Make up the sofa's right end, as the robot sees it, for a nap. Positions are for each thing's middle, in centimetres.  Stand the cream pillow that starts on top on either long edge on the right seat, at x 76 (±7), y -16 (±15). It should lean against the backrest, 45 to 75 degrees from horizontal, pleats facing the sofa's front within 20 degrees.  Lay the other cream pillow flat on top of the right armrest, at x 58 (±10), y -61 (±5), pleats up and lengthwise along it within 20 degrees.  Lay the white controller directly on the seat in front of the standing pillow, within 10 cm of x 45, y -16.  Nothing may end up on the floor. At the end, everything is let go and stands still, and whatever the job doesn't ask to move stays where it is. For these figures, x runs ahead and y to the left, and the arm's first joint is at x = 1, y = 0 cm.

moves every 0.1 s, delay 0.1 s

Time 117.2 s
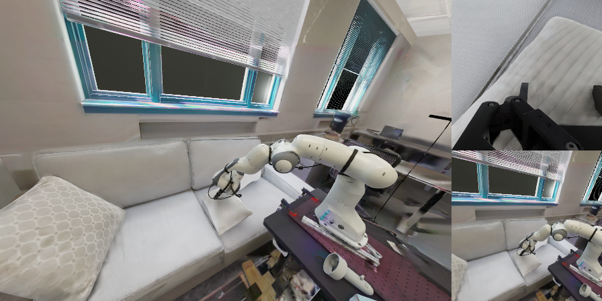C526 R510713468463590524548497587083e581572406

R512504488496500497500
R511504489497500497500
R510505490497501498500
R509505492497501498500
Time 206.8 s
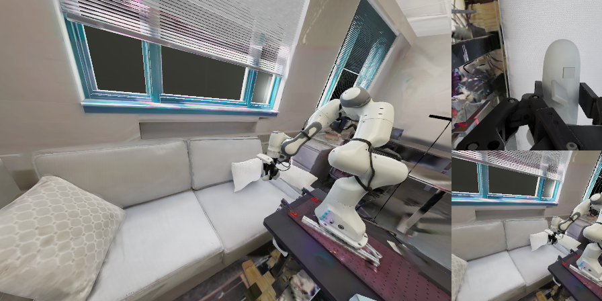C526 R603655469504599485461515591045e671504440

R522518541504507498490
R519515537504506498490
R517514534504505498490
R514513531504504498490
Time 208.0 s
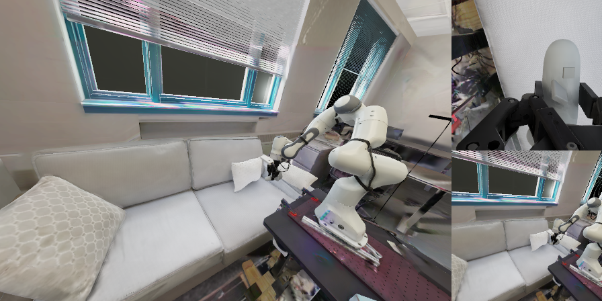C526 R616667485502599486475515596045e675513446

R505500516503501498490
R504499514503500498490
R502498512503500498490
R502497511503499497490
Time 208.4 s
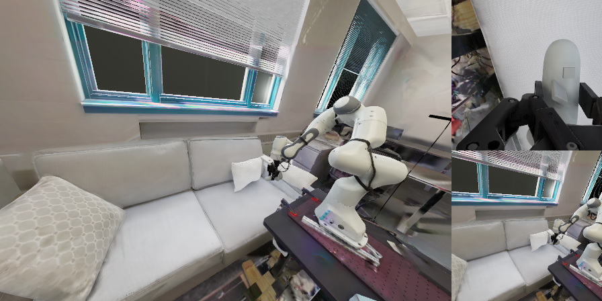C526 R617668486502599486477514596045e675514447

R501496511503499497490
R502496511503499497490
R502496510503499497490
R503496507502500498490
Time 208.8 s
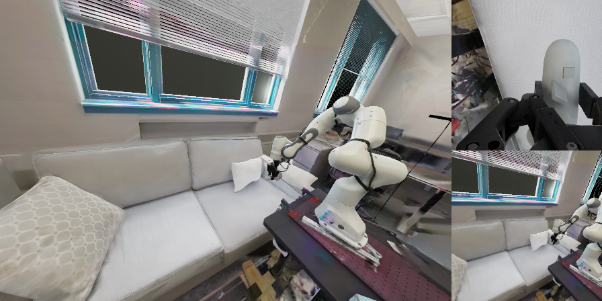C526 R617668487502599486477514596045e675514447

R504496504
R505497502
R505497500
R503497499
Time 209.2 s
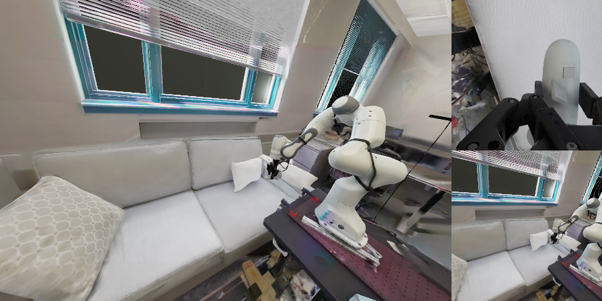C526 R617668489503599488476513596045e674514447

R502498498
R501499497
R501500496
R501500496
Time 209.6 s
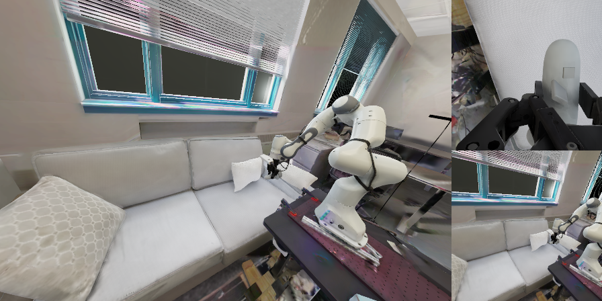C526 R617667490503599488477512597045e674514447

R501500496
R501500498
hold
hold
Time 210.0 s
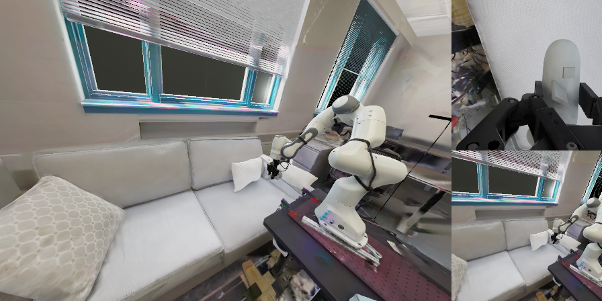C526 R617667489504599488477513596045e674514447

hold
R503514501
R506529501
R506540502
R501550503
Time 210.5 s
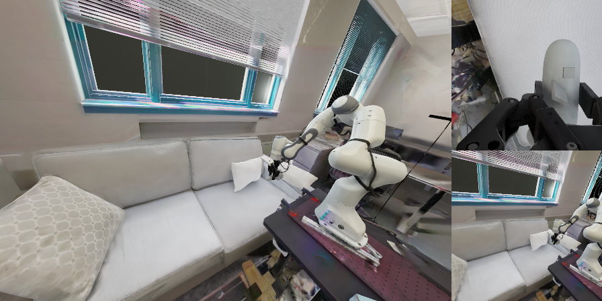C526 R620669489507599489477513596045e673514448

R496557506500502503490e492545526
R494558507499502504490e491548526
R493561508499502504490
R494562508500501504490
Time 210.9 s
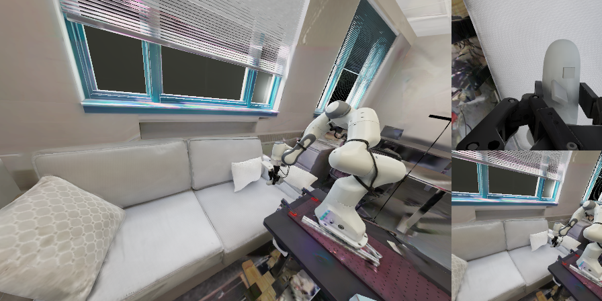C526 R624681488508599488478513597045e671522452

R494560508500501504490
R495562506500502503490
R496563506500502503490
R495562505500502503490
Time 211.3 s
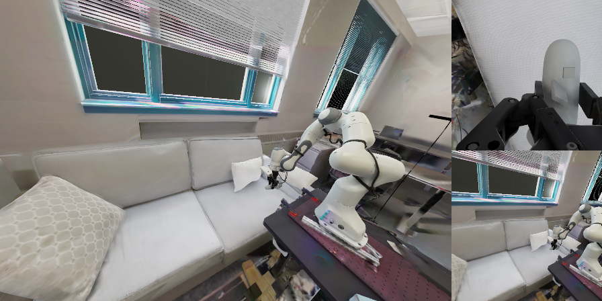C526 R625693490508599488478513597045e669531456

R496564505500501504490
R496564504499501504490
R496562503499501504490e490557510
R494551502500501504490e491547507
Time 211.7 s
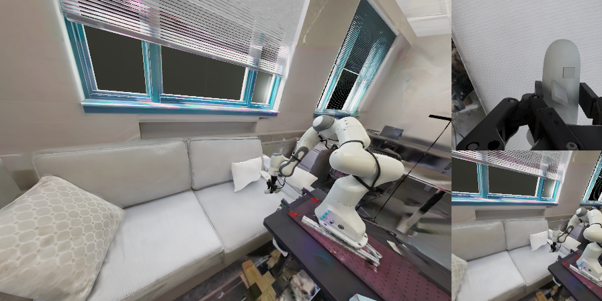C526 R628707491507599488480513597045e667543460

R494546501500500503490
R493541499499500503490
R494538499499500503490
R494536498499501503490
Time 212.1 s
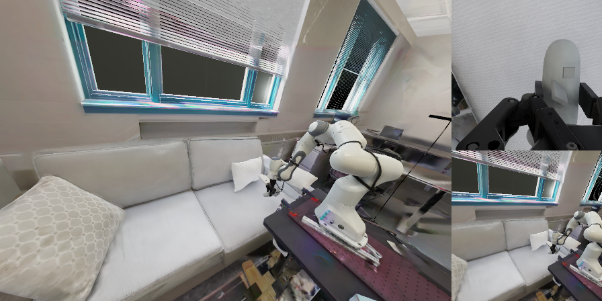C526 R629716492507599489480512597045e665551461

R494534497499500503490
R494532496499500504490
R494530495499500504490
R494529494499500504490
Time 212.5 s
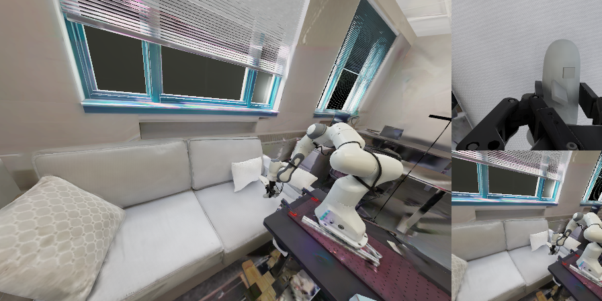C526 R629721493507599489481512598045e665555462

R494528494499499503490
R494527494499499503490
R493524494499499503490
R493521493498499503490
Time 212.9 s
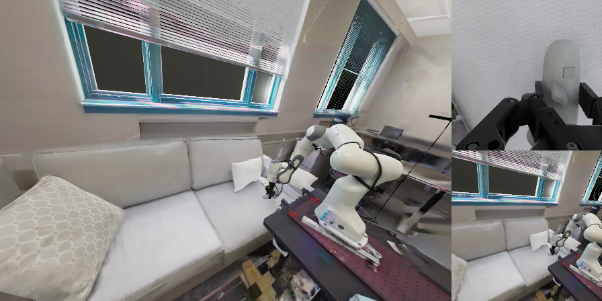C526 R629724494507599489482512598045e665558462

R493519493498499503490
R493518492498499503490
R493517492498499503490
R493517491498499503490
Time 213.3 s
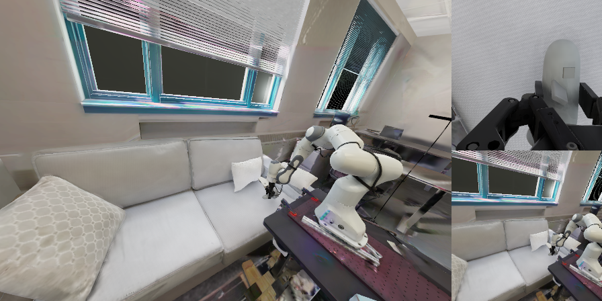C526 R629724494507599490482512598045e664559462

R494516492498499503490
R495512494499500503490
R496507498
R499502501
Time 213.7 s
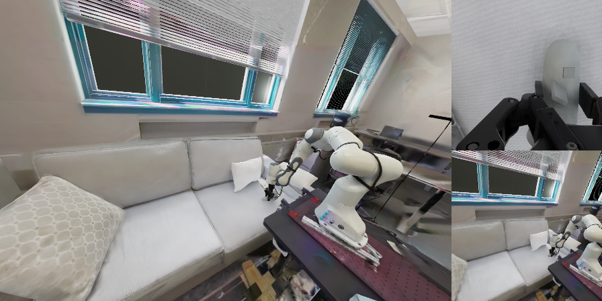C526 R628729491505599488481513597045e664563462

R501498502
R502496502
R502496500
R502496499
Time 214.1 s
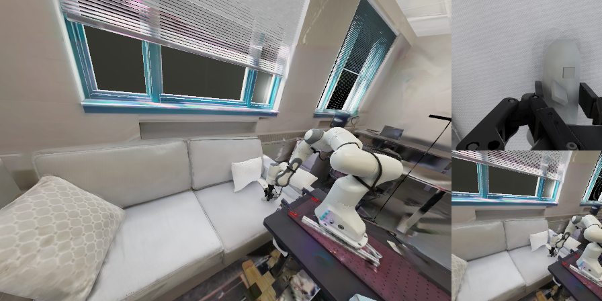C526 R627729492504599488481512597045e664564462

R502496498
R502496498
R502496498
R501496498
R501496498
R501497497
R501497497
R501498498
hold
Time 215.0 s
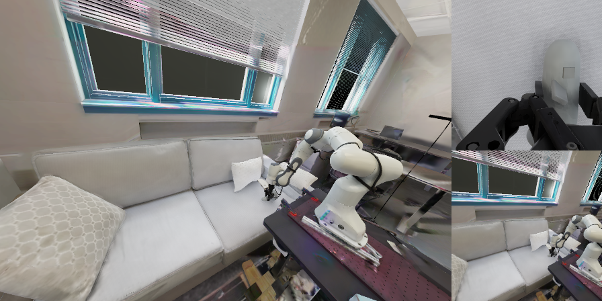C526 R628729492504599488481512597045e665563462

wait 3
R499504500
R499507500
R499510500
R499513500
R498514500
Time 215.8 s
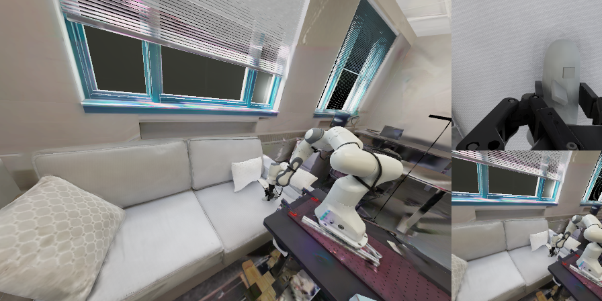C526 R628728492504599488481512597045e665563462

R497517501
R496519502
R495521503
R495522505
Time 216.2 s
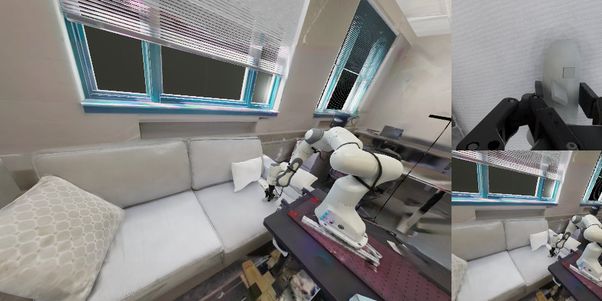C526 R629730490504599487481513597045e665564462

R495522506
R495522506
R495522506e488522498
R495523506e486522498
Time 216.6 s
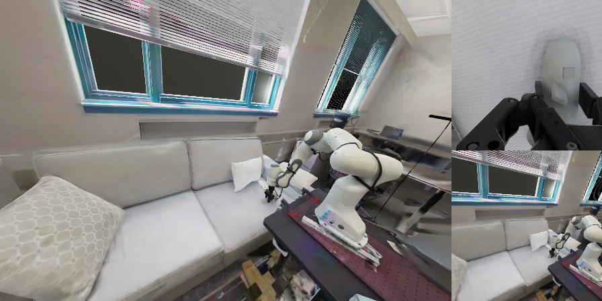C526 R628732490504599487482513597045e665566462

R495523507
R500500500500500500490
R500500500
hold
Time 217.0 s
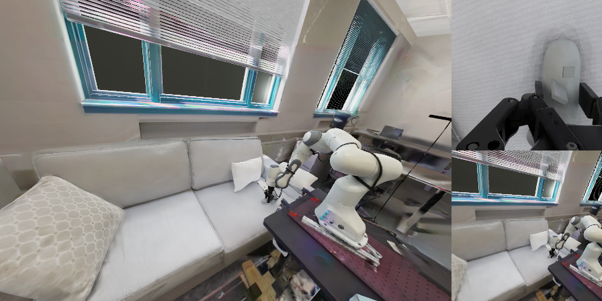C526 R628733490504599487483514598045e663567462

hold
hold
hold
R499500499500500500527
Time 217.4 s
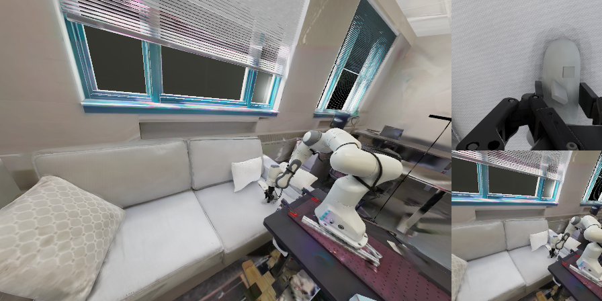C526 R629733490504599487483513598045e663567462

R500500500500500500527
R500500500500499499527
R500501500500499499519
R500501500500500499507
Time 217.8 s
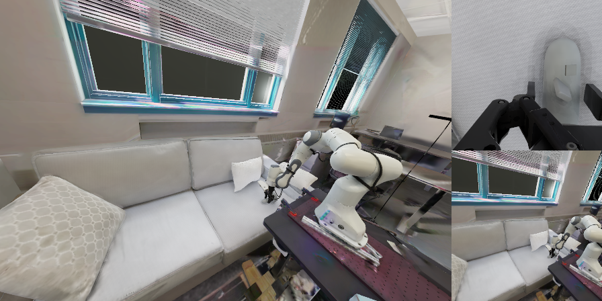C526 R628733490504599487483513598069e663567462

hold
hold
hold
hold
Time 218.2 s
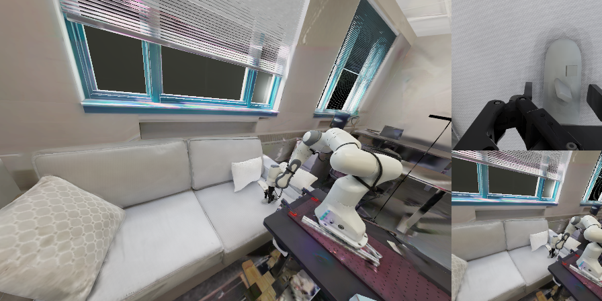C526 R628733490504599487482513598073e663566462

hold
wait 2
R500481502
R499462503
R498443504
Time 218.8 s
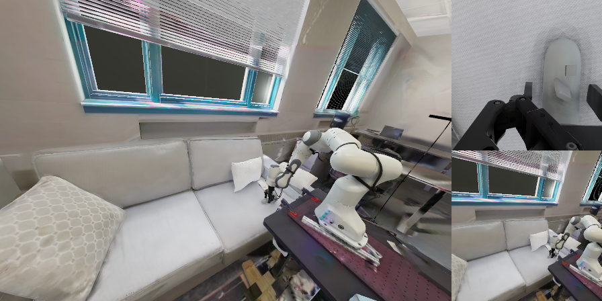C526 R628732491504599487482513598073e663565462

R496430502
R496420499
R498415496
R500412494e513420483
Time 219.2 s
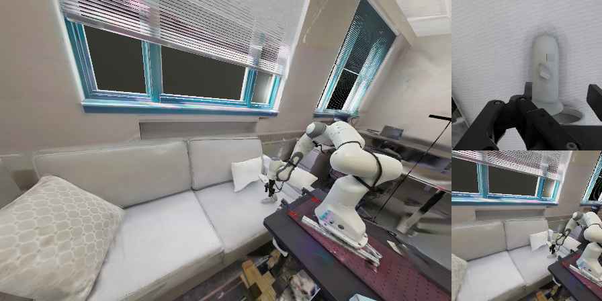C526 R626715495504599489482511598073e663550461

R502411494e513420478
R502410494497498500500
R502410494497498500500
R504434493498497500500
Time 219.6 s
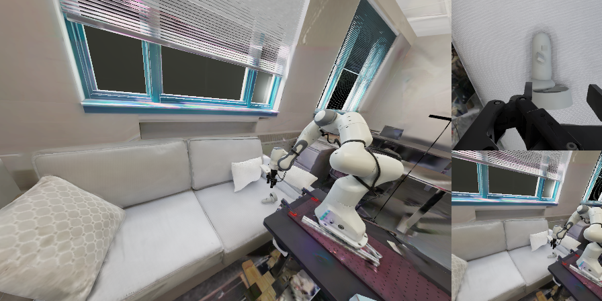C526 R624692497504599489485512598073e665531457

R506459492498497500500e508465482
R507481492
R504494492
R503498496
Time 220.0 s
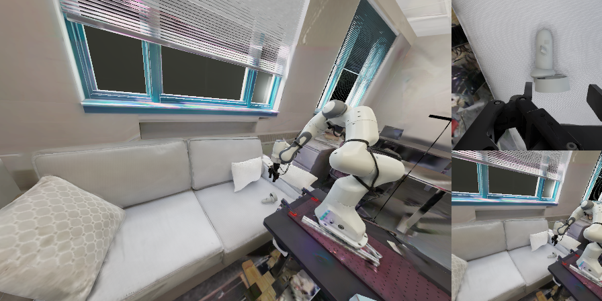C526 R625679496504599488484512598073e666519451

R503498499
R503498501
R501498502
R499498501
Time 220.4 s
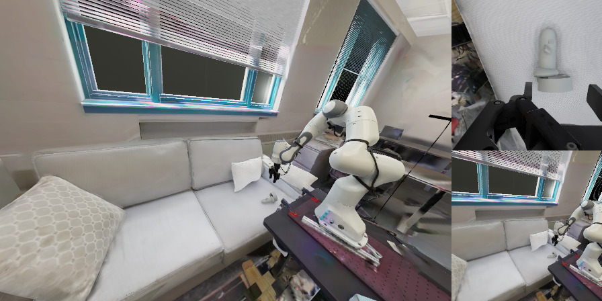C526 R626679495504599487482514597073e667519451

R498498501
R498499501
hold
hold
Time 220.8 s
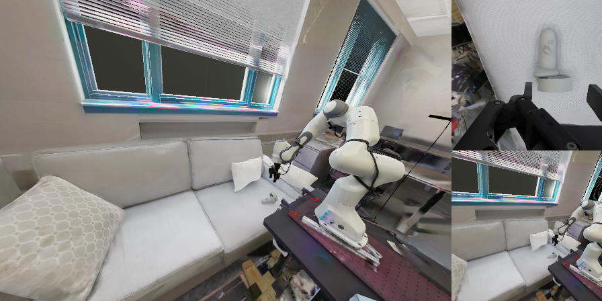C526 R626678495504599487482514597073e668519451

hold
hold
hold
hold
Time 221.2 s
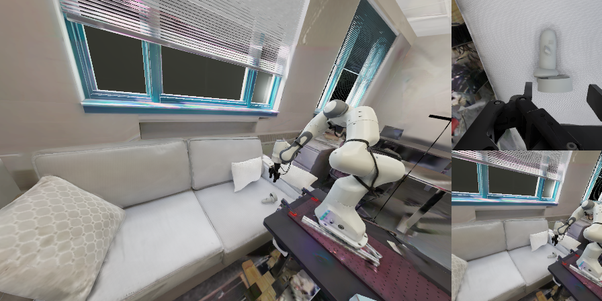C526 R626678495504599487482514597073e668519451

hold
hold
hold
hold
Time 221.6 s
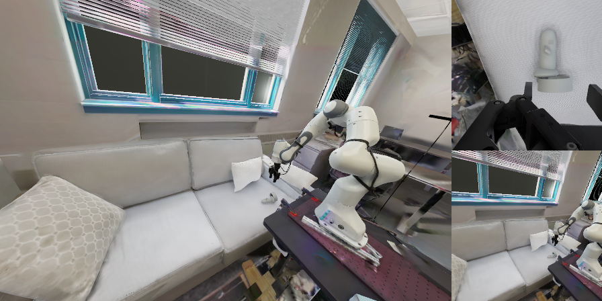C526 R626678495504599487482514597073e668519451

hold
hold
hold
hold
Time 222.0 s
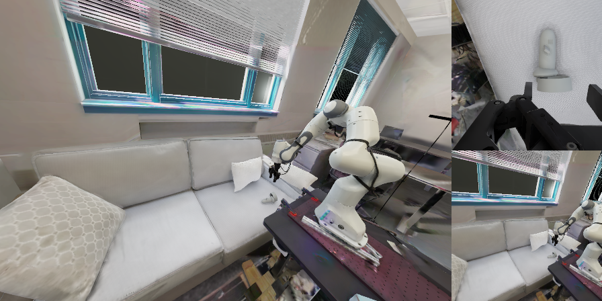C526 R626678495504599487482514597073e668519451

done
